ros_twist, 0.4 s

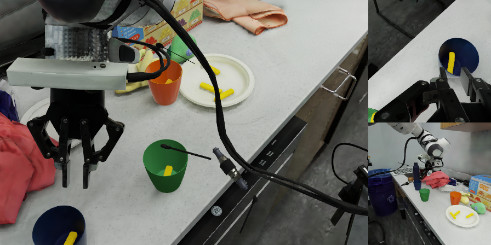R 622 253 133, -23 57 -79, 87 48 9, 25. Camera 338 438 612, 31 -57 -76, -88 -48 0

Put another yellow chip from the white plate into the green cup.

twist: {linear: {x: -0.059, y: -0.258, z: 0.000}, angular: {x: -0.52, y: -0.48, z: 0.66}}
gripper: {position: 0.024}
